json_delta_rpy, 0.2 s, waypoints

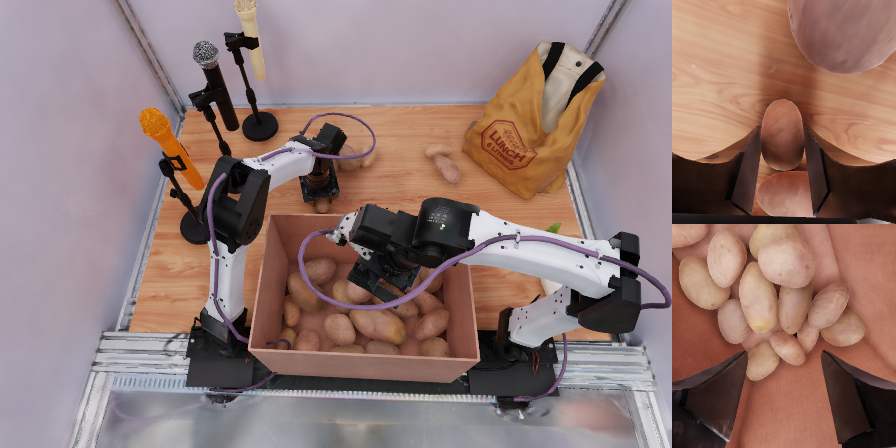R 78 -45 214, 16 29 -94, 89 -46 1, 75. L 381 120 18, 32 8 -95, 24 -97 -1, 40. Camera -200 15 947, 48 6 -88, 3 -100 -5

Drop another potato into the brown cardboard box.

{"right": {"position": {"x": 9.6, "y": -5.8, "z": 43.0}, "rotation": {"roll": 3.2, "pitch": -1.4, "yaw": -1.4}, "grip": 0.81}, "left": {"grip": 0.00}}
